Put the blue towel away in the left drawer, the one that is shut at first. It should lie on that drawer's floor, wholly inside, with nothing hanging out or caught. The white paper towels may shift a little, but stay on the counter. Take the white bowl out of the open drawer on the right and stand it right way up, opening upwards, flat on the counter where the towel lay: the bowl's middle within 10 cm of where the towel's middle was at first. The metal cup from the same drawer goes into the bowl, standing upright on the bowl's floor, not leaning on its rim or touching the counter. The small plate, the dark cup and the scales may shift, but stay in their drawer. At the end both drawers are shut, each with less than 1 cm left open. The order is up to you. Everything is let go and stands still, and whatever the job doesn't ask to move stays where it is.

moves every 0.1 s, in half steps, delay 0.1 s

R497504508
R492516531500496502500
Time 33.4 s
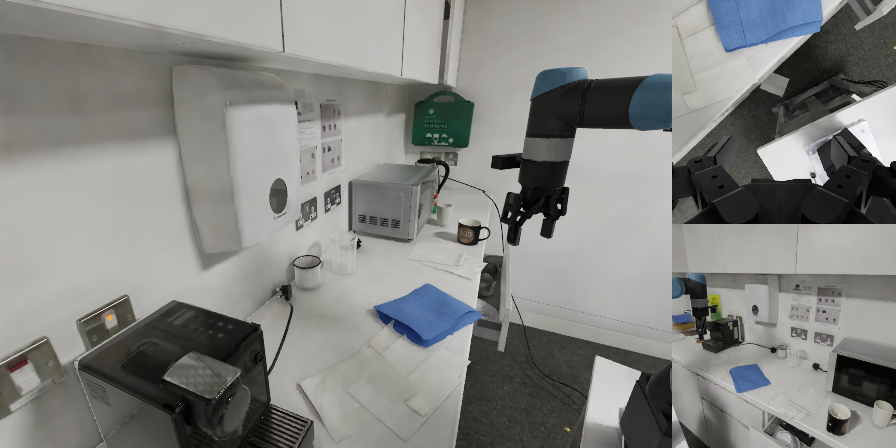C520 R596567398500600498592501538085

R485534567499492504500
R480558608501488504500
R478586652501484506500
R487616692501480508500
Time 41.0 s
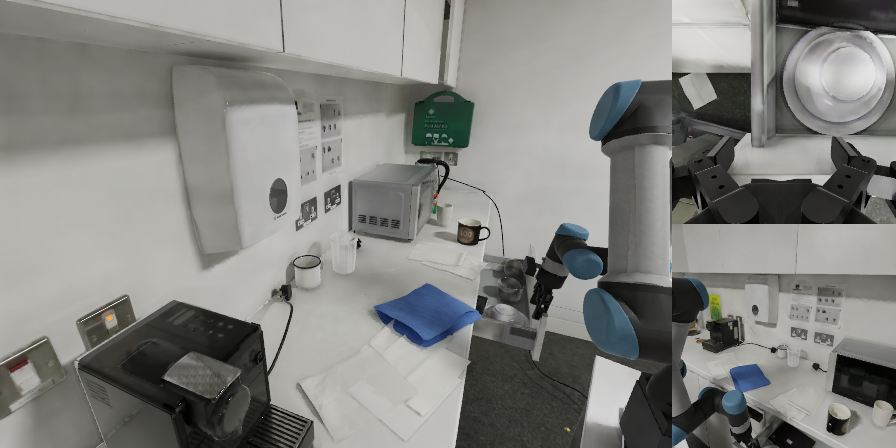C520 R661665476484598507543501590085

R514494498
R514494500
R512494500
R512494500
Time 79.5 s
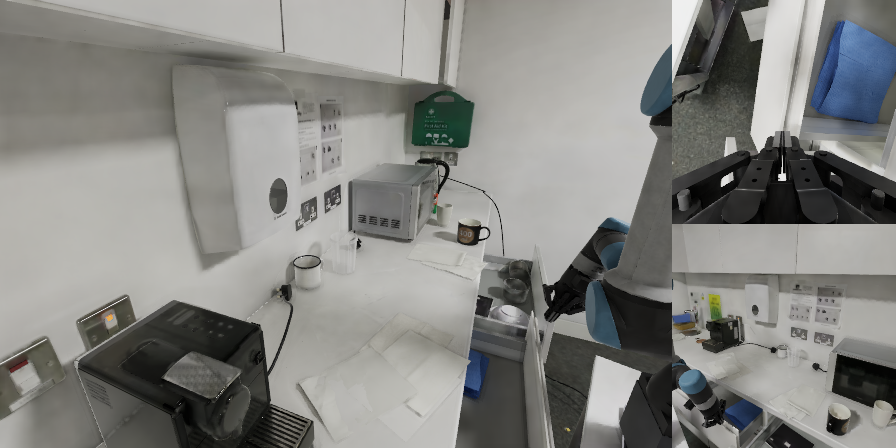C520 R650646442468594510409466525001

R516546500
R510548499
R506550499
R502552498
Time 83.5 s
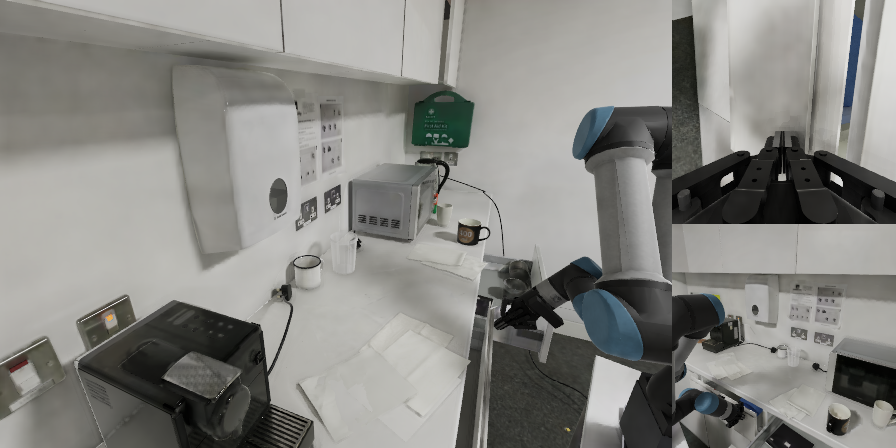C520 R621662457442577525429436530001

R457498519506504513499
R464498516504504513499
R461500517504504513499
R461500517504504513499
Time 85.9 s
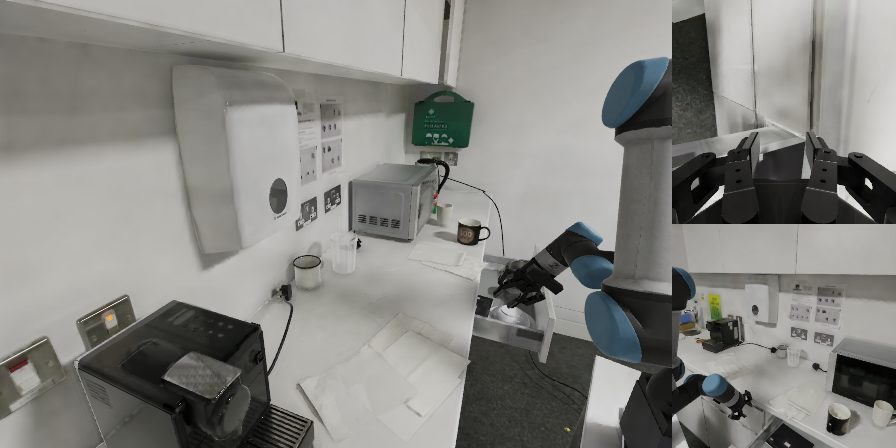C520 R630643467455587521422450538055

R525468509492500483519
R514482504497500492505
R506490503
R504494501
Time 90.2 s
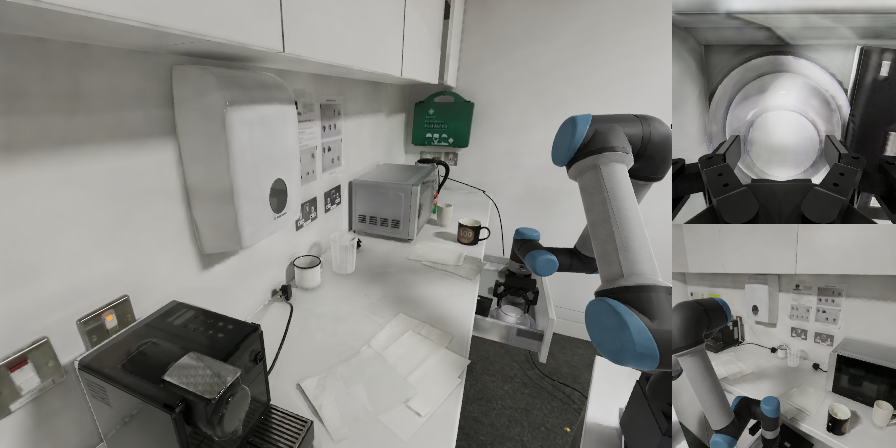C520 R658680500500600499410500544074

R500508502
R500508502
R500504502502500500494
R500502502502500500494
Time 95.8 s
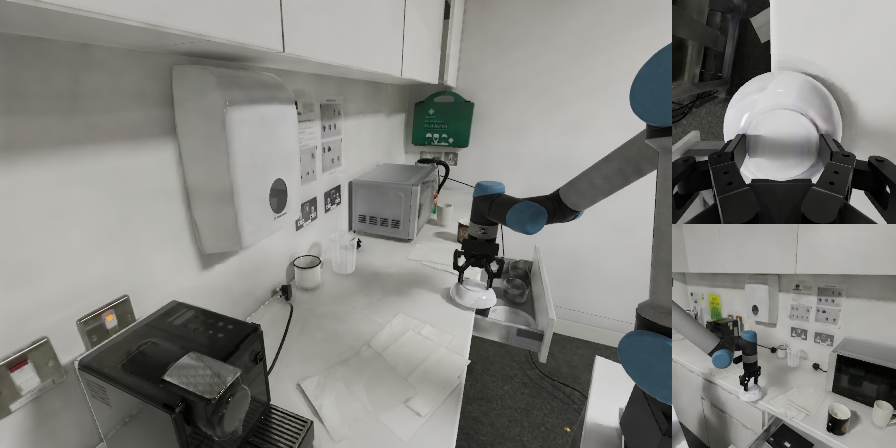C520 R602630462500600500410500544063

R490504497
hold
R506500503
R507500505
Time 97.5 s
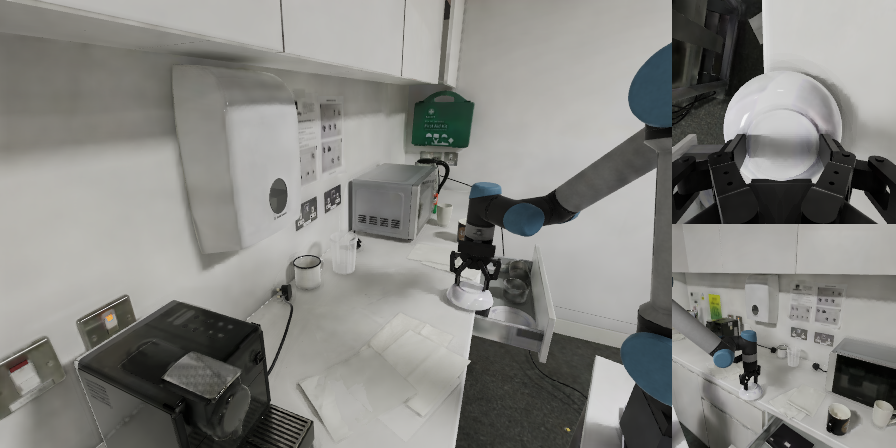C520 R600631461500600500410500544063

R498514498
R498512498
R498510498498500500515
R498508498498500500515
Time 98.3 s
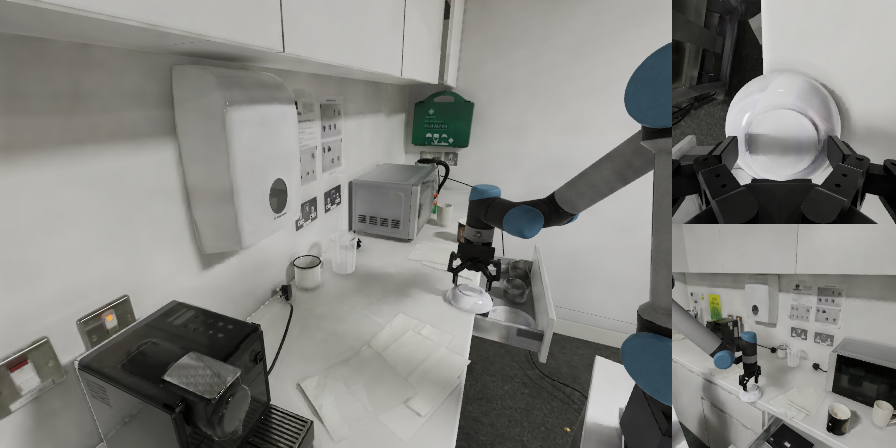C520 R600633461500600500410500544078

hold
hold
hold
hold
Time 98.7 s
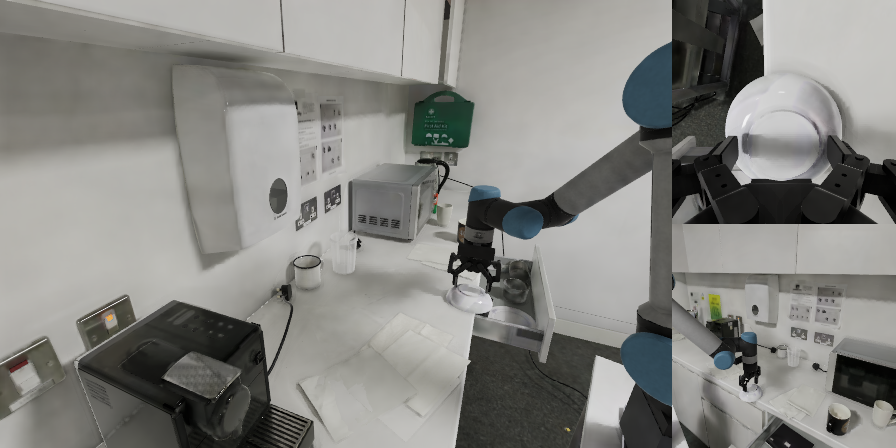C520 R600633461500600499410500543078

hold
hold
R500496502
R500496502
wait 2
R510470501
R520442501
R542424501
R563412500
R554432501
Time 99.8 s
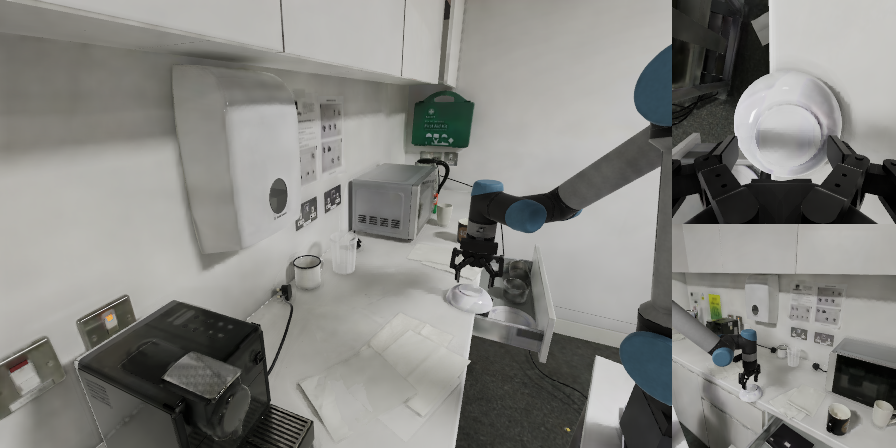C520 R603626461500600499410500543078

R542452499
R526474499
R514488498
R508496497
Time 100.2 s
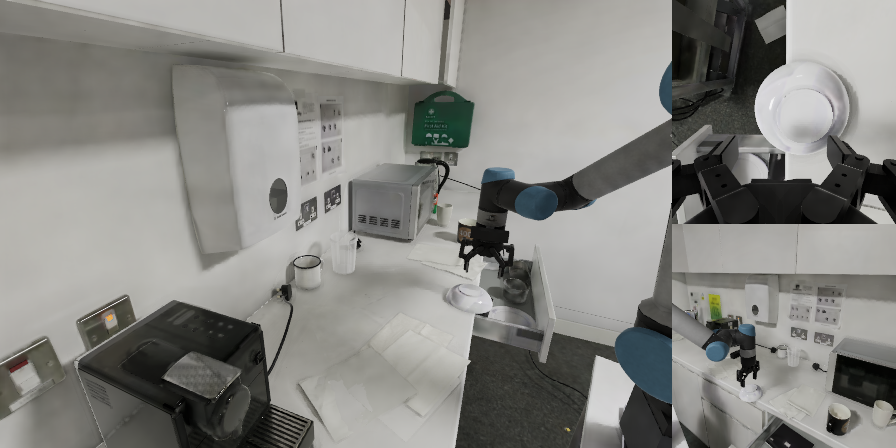C520 R607621461500600500410500543078

R504500497
R502502496
R501502496
hold
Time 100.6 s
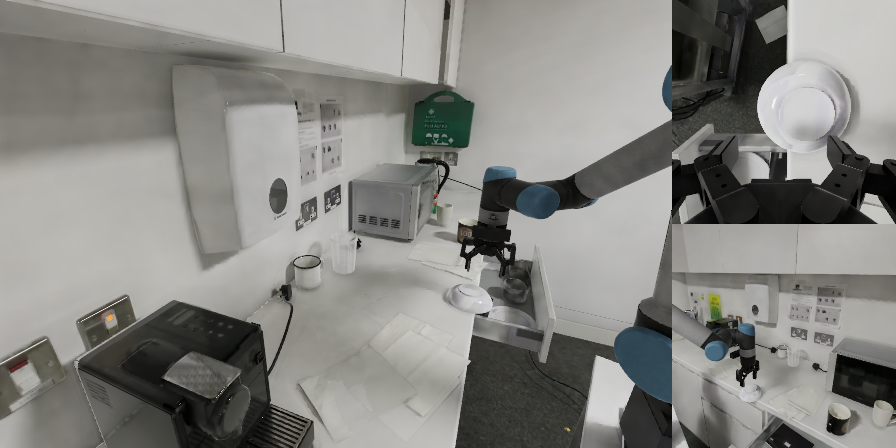C520 R608620461500600500410500543078

hold
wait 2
R506508501506496515472
R512516502510492530472
R520522503515488542472
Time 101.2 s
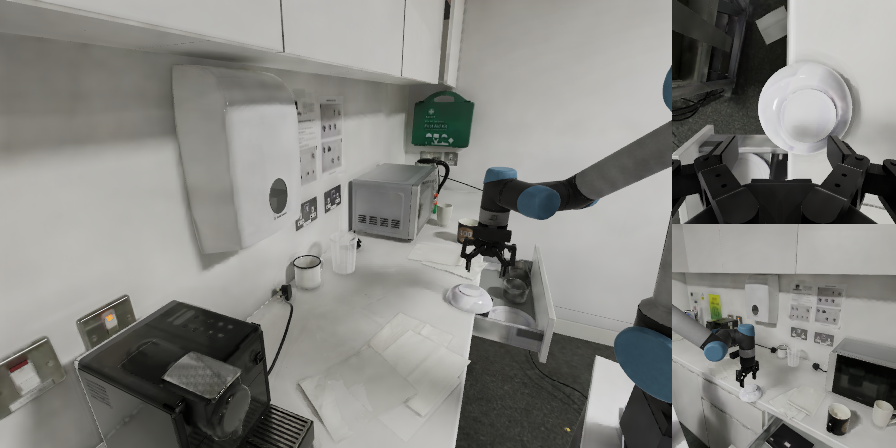C520 R608621461498600500410499543078

R524526503517484553490
R526526503519482557487
R526526503521482559500
R528526504520482561500
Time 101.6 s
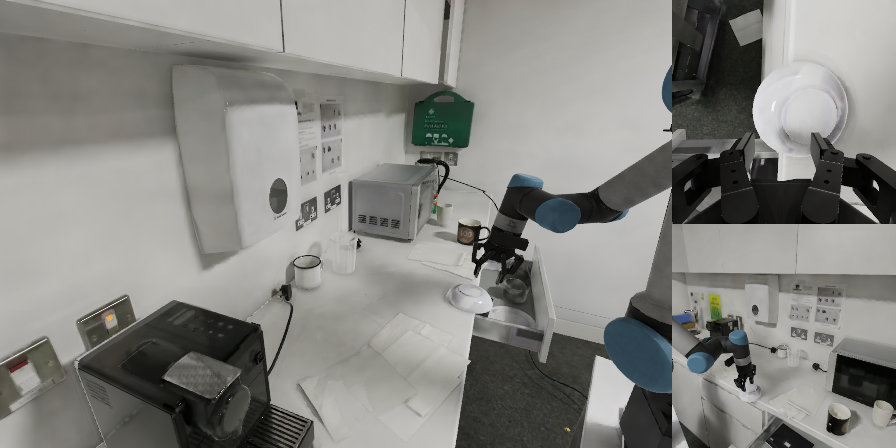C520 R611624461478598505410478537050

R528526504520482561500
R528524502520482561500
R528526502520482561500
R530526502520482563500
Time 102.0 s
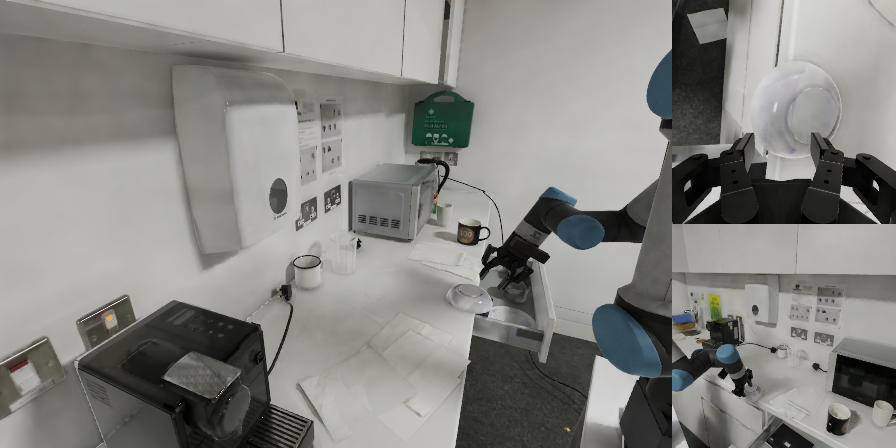C520 R614628461451587510417451526050

R530526502520482563500
R530526502520482563500
R530526502520484563500
R526528503518484563500
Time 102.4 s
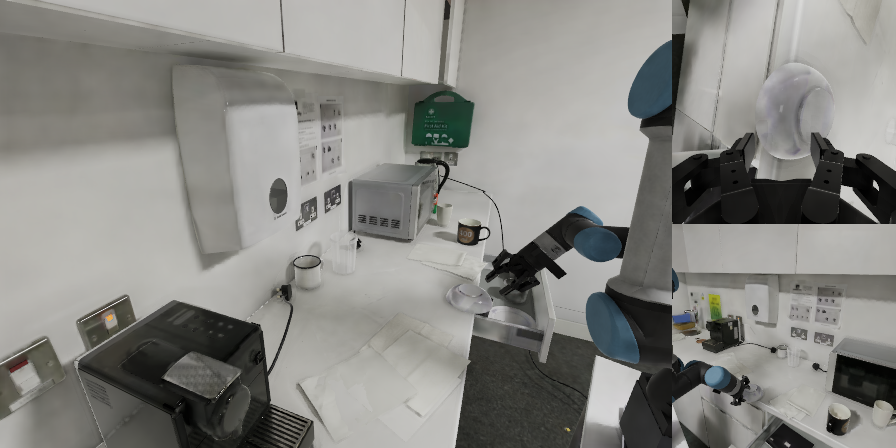C520 R617631461432573511429432516050

R522528503514486564500
R516528502512486564500
R514528504510486566500
R511526505508488566500
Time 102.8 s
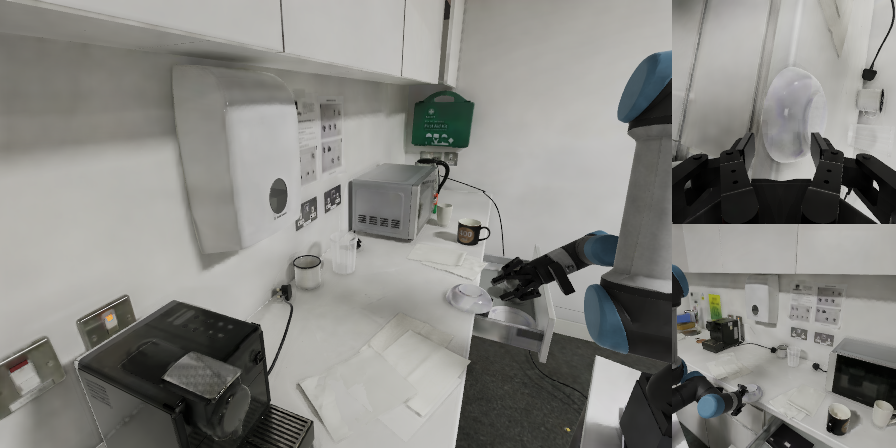C520 R620634460413549508451413506050

R511526505506488565500
R511526505506488565500
R511528505506488565500
R497520506506490549500
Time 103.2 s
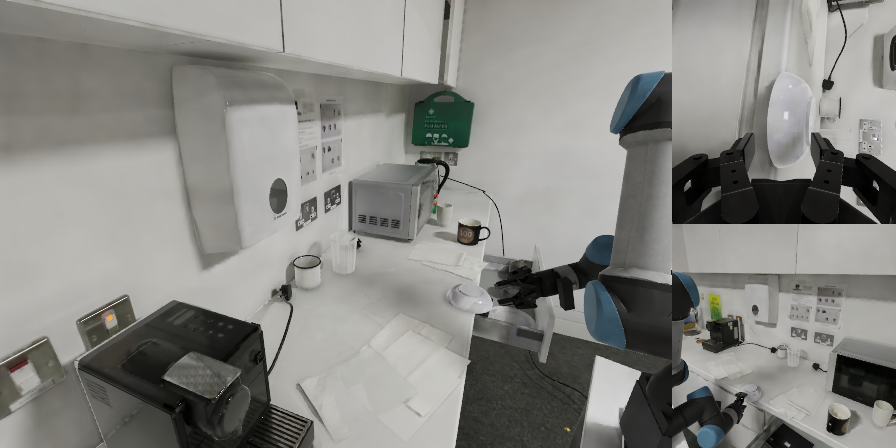C520 R620637460404527504473404502050

R483514506504494535500
R471508506501498520500
R461504505501500510500
R455504504
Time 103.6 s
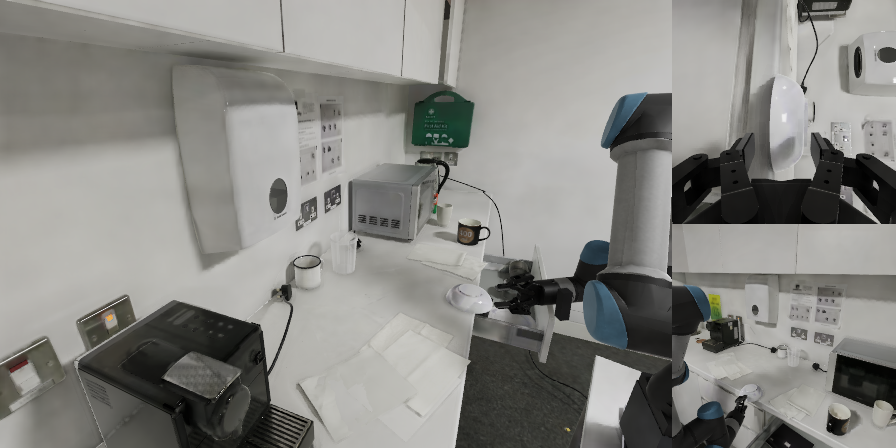C520 R618639460400510501490400500050

R453502504
R457502505
R467502502
R480502501
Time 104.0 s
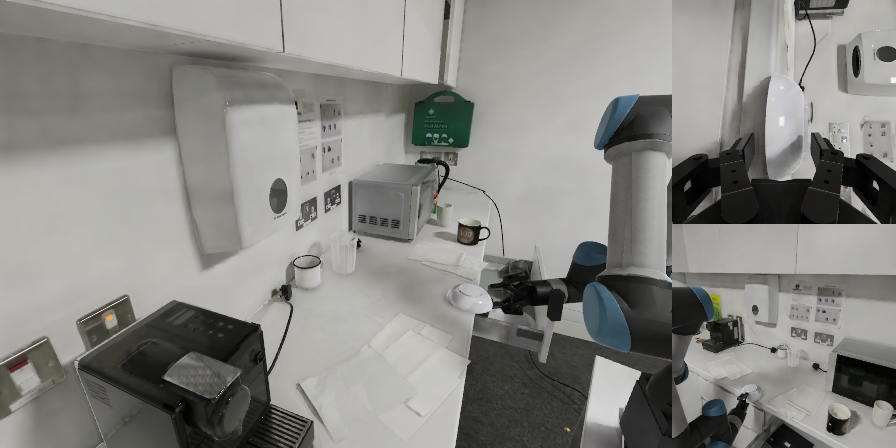C520 R613639461400509501491400500050

R488504500500500500460
R494504501500500500460
R496504501500500500460
R498502500
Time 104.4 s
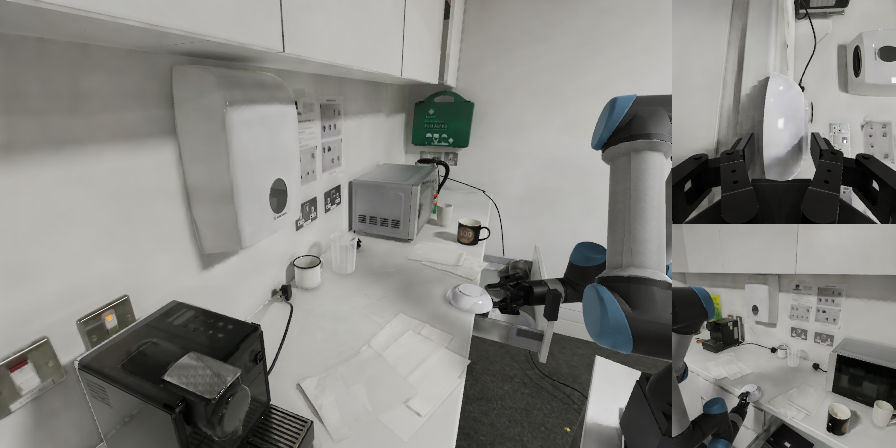C520 R612639461400509501491400500043

R498502500500500500464
R498502500500500500468
R498502500500500500468
R500502500500500500468
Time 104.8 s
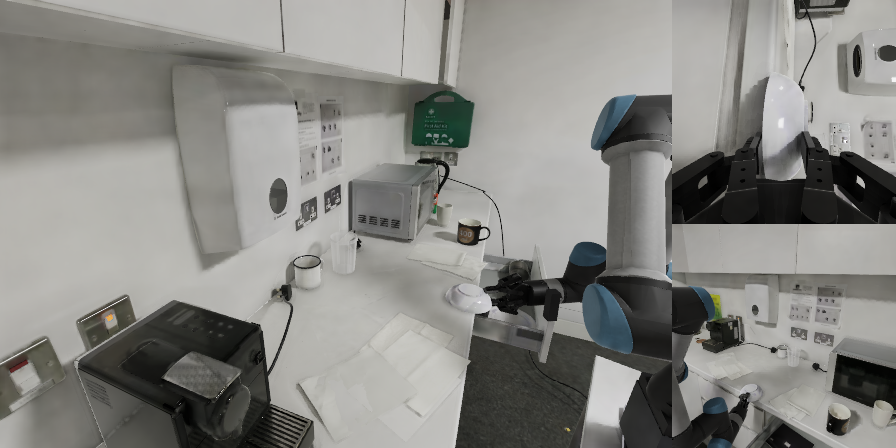C520 R612639461400509502491400500032

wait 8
R500490500
R498478500
R494456499
R490436499
R478420499500500500470
R470410500500500500472
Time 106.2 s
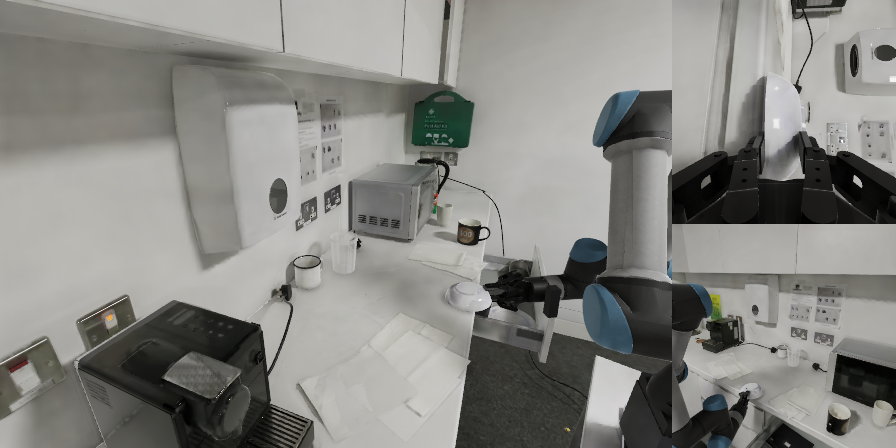C520 R611634461400509502491400500027

R456406500500500500473
R445406501500500500476
R433412502500500500479
R425418500500500500482
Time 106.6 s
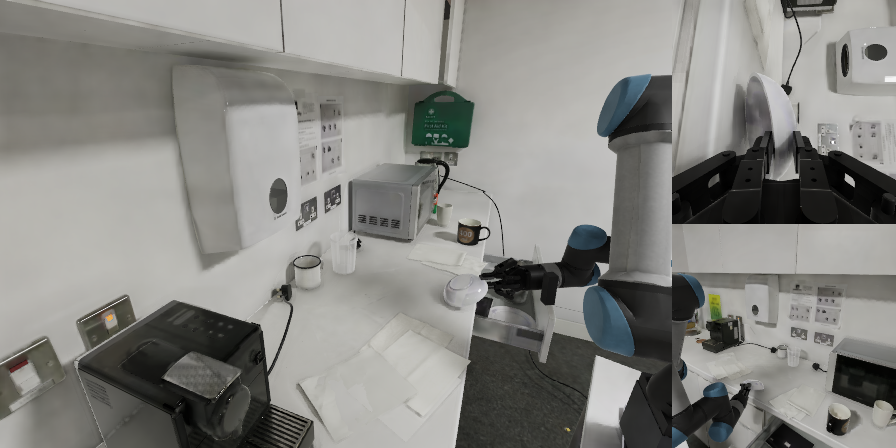C520 R606624461400509502491400501017

R431434501500500500484
R437448500502500500486
R446460499502500500487
R454470500502498500488
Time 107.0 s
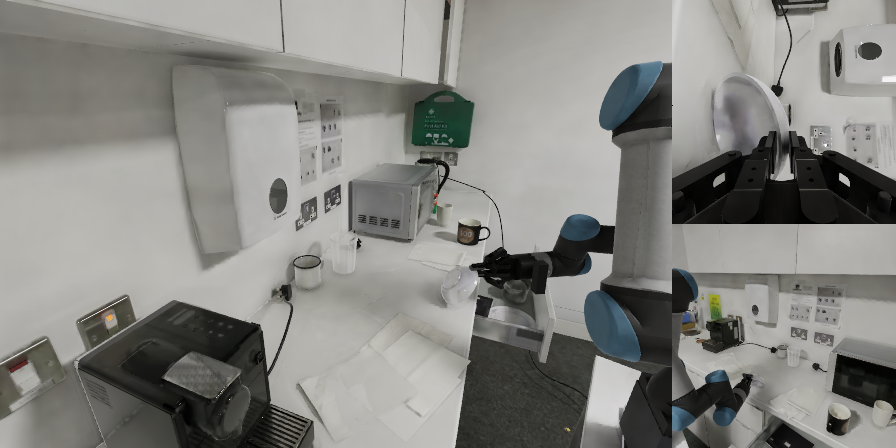C520 R597615461400509502491400501011

R458468499502498488490
R466470500500500484490
R462460499500500468491
R458458499500500456491
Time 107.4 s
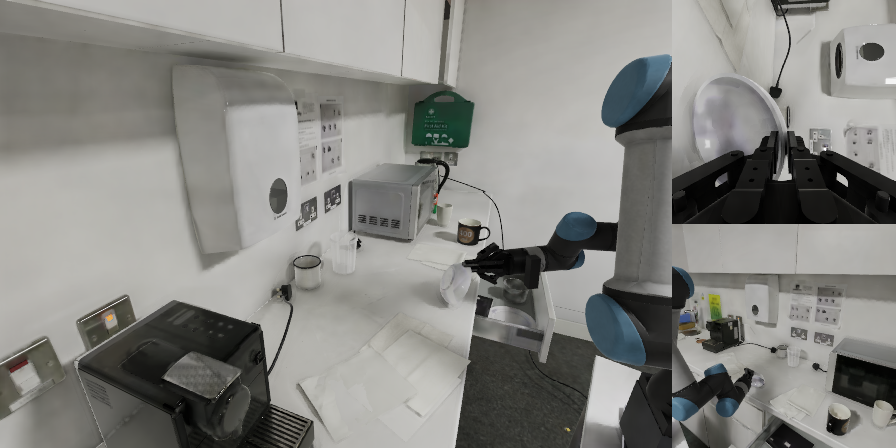C520 R593613461401512501488401501008

R452458496501500444492
R448466495502502440493
R448476497502502440493
R456484500503504448493
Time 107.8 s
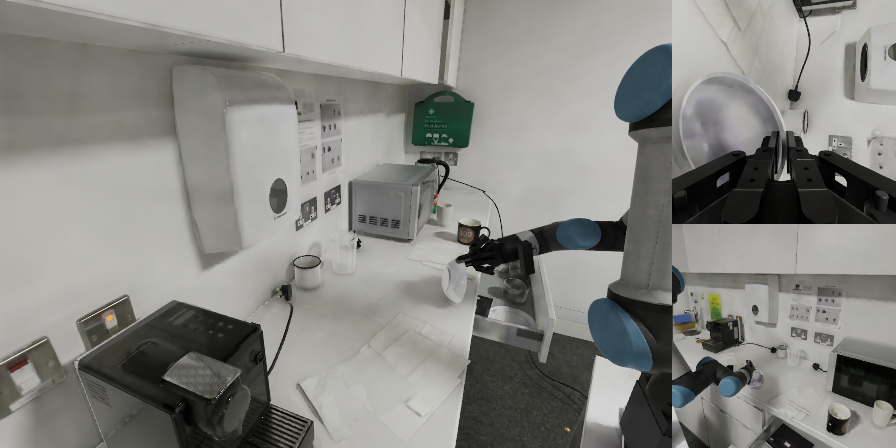C520 R587609460405531499469405501007

R458492501502504450493
R457496503502504452493
R461498503502502456493
R461502503502502454493
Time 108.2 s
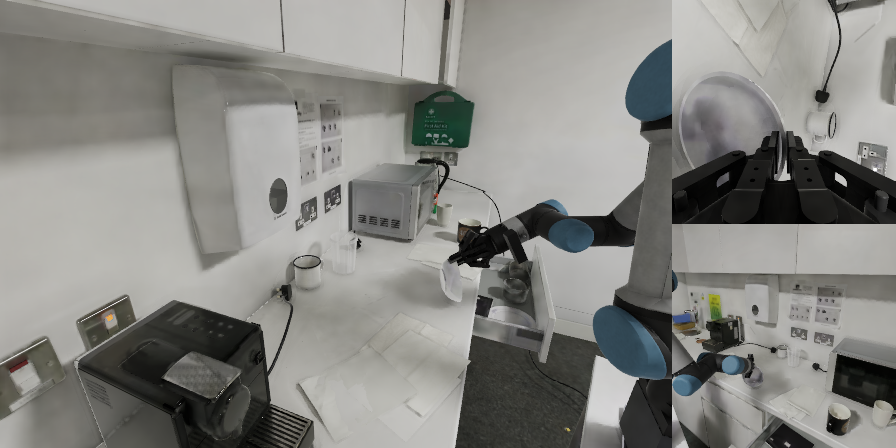C520 R582609459414551500449414501007

R459504503502500454493
R461504503502500456493
R461506503502500454493
R459508505502500454493
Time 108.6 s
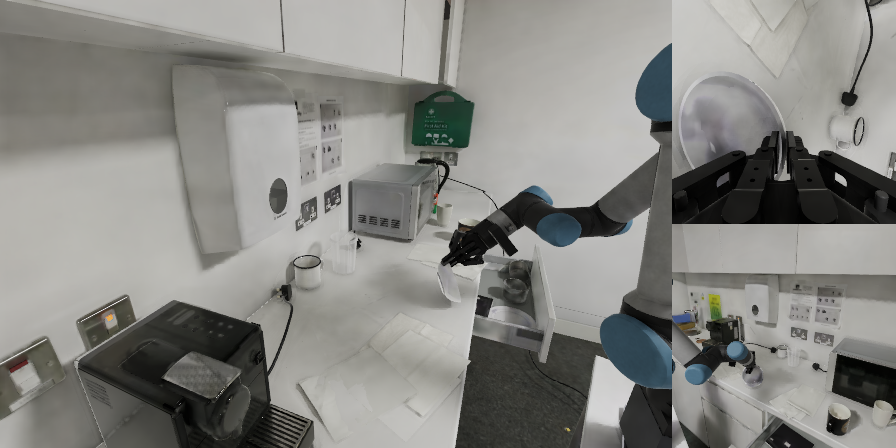C520 R577610459427568500432427502007

R461508505504500456493
R461512503504500456493
R461514503502500454493
R461516503502500456493
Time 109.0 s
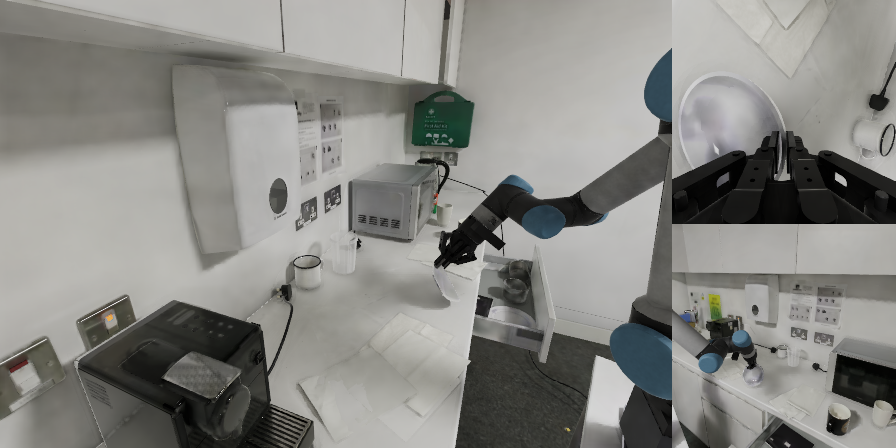C520 R573612459439579500421439501007

R461520503502500456493
R461522503502500456493
R462522501502500456493
R462524501500500454493
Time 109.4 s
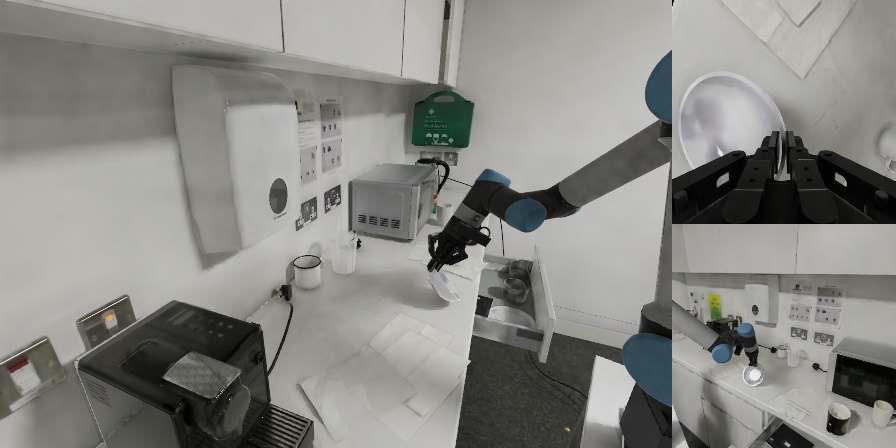C520 R568614459455589500411455501007

R462524501500500454493
R464524501500500454493
R464524501500500454493
R464524501500500452493
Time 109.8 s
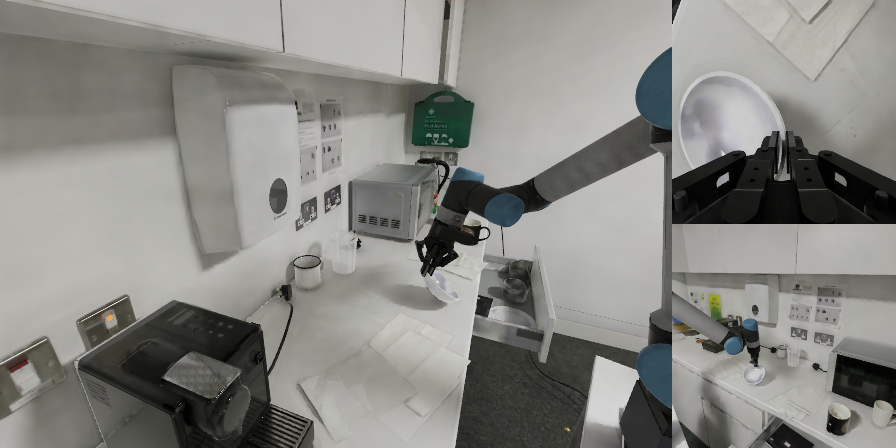C520 R564618458473596500404473501007

R466522502502500454493
R467524502502500456493
R469524502501500458493
R471524502501500460493
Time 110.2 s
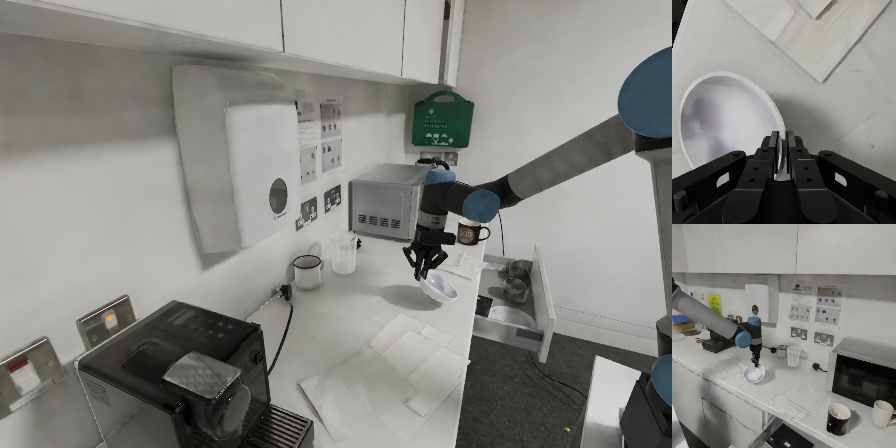C520 R559621458494600500400494501007

R475522503500500466493
R478520501500500468493
R482520502500500472493
R484518502501500474493
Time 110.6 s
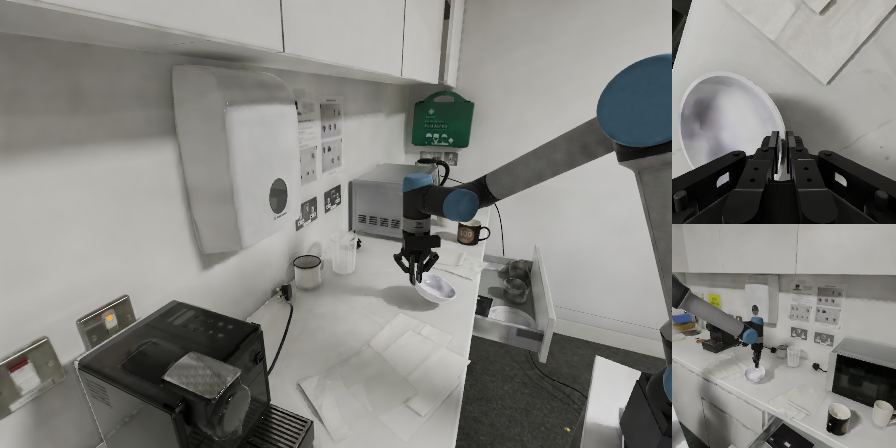C520 R556624458508600499400508501007

R484518502501500476493
R486516502501500478493
R488514502501500480493
R490512503500500484493
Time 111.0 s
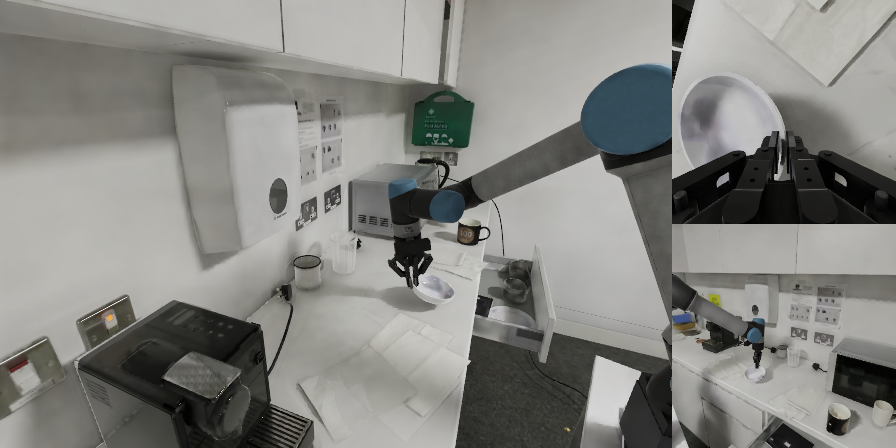C520 R555626458517599500401517501007

R490510503500500486493
R492510503500500486493
R492510503500500488493
R492510503502500488493
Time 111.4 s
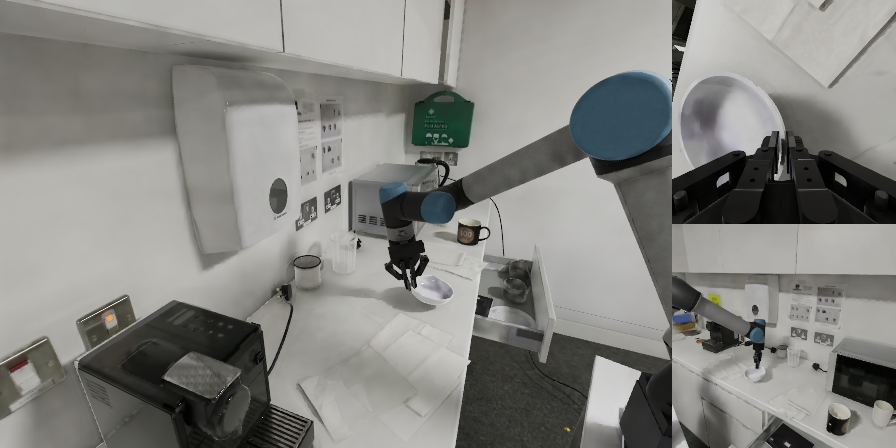C520 R554628457524597499403524501007

R494508503501500490494
R494508503501500490494
R494506503501500490494
R494506503501500492494
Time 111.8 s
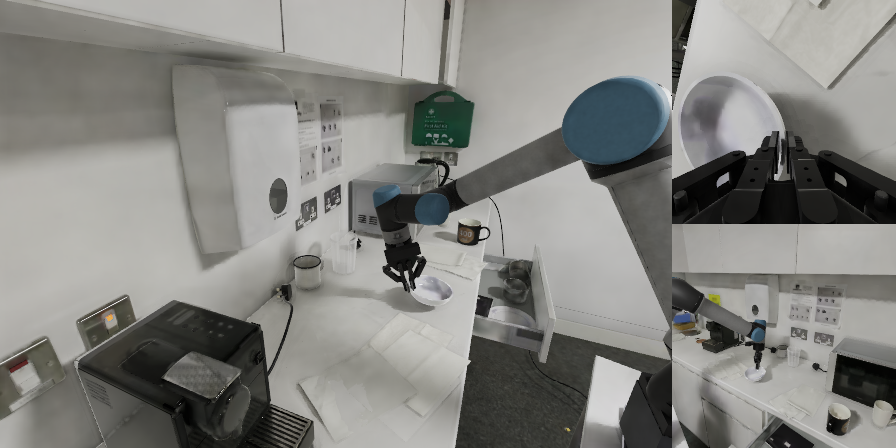C520 R553629457528596499404528501007

R496506503501500492494
R496506503499500492494
R496506503499500492494
R496504503499500492494
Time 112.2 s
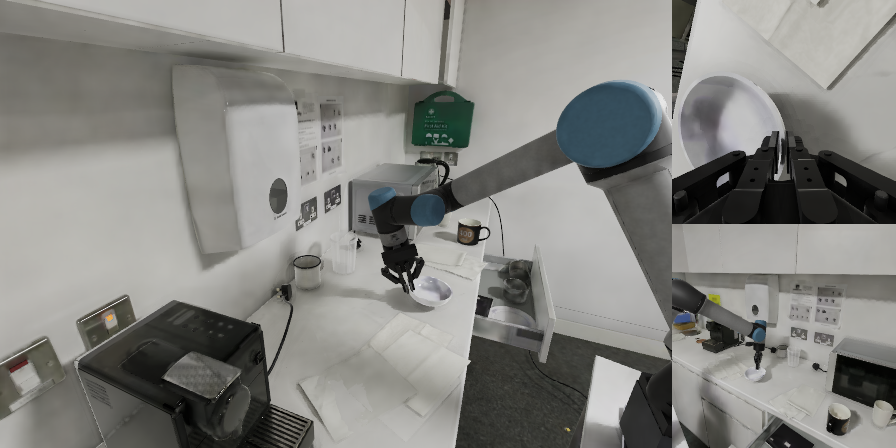C520 R553630457531595499405531501007

R496504503501500492494
R494504503501500492494
R494506503501500492494
R494506503501500492494
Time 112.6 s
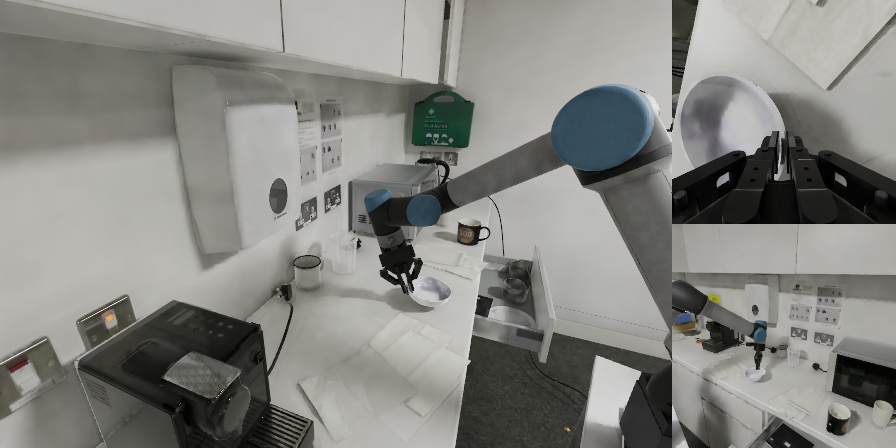C520 R552631457534594499406534501007

R496504503
R498502504
R498500504
R499500504
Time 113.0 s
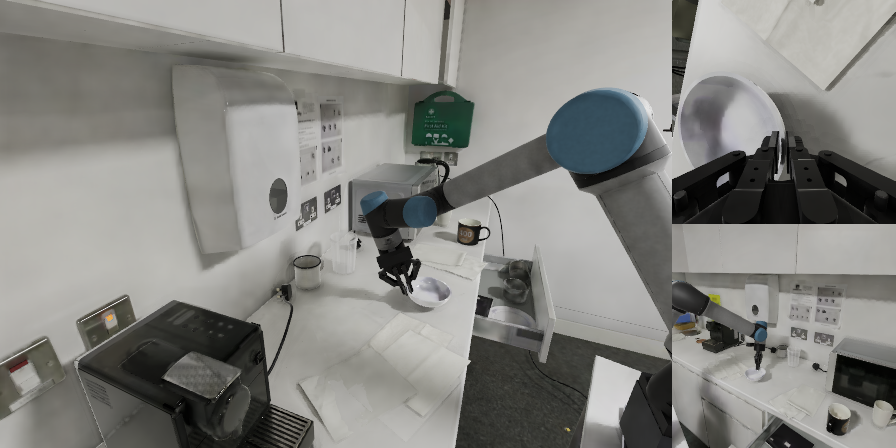C520 R552631457536593499407537501007

R499498504
hold
hold
hold
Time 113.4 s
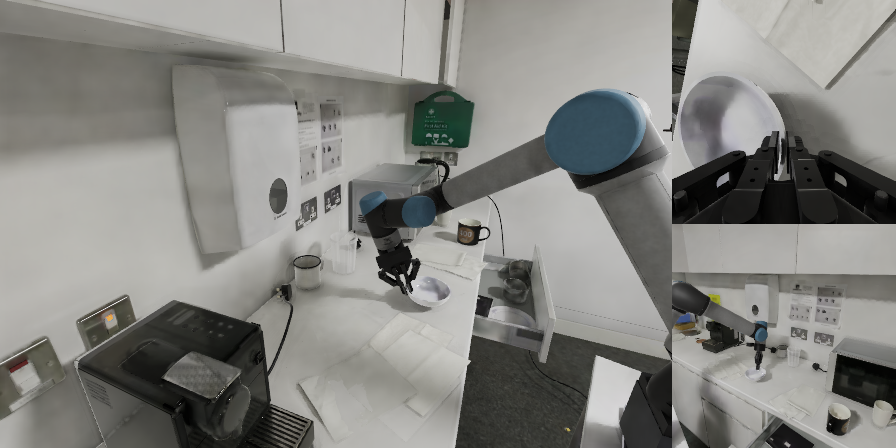C520 R552631458537593500407537502007

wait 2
R500508500
R500516500
R500520500
R500524500
R502520498
R502516498
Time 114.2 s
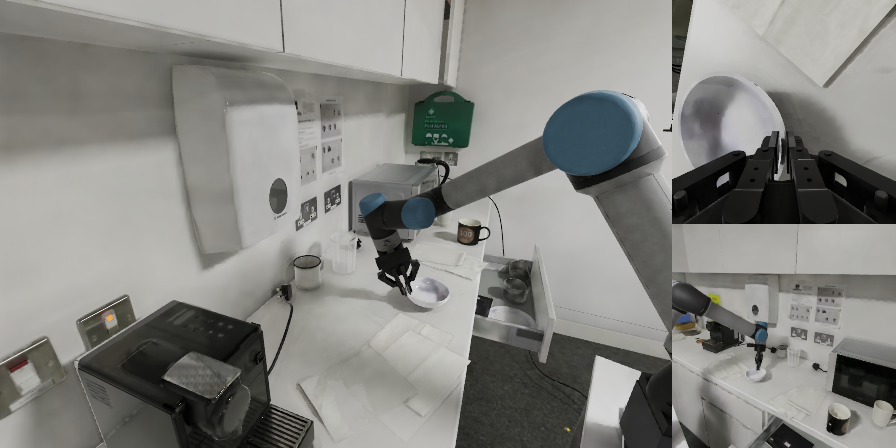C520 R551633458537593500407537502007

R502512496498500500529
R502508496498500500529
R502506496498500500529
R502506496500500500529
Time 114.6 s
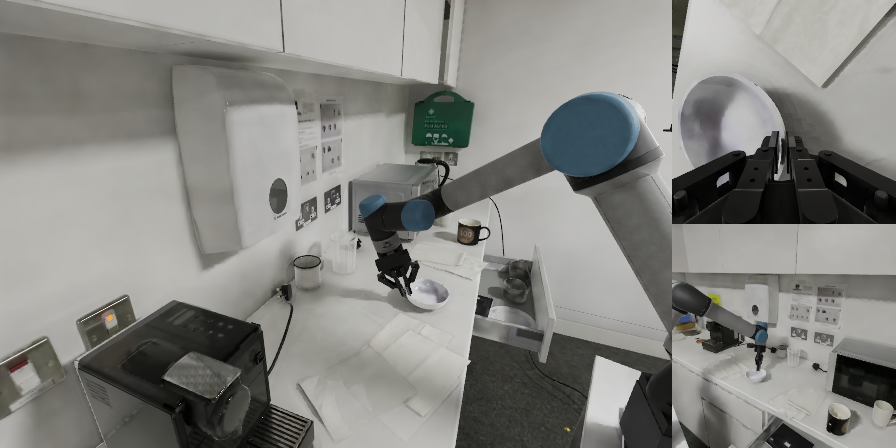C520 R551634458537593500407537501019

R504504499500500500516
R502504498
hold
hold
